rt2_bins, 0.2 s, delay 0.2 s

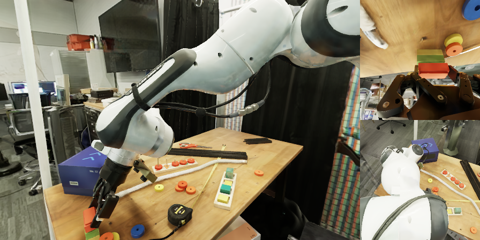R 590 375 57, 10 50 -86, -98 21 1, 64. Camera 127 471 426, 71 -66 -24, -68 -73 -3

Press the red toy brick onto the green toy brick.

0 128 128 128 130 128 128 180
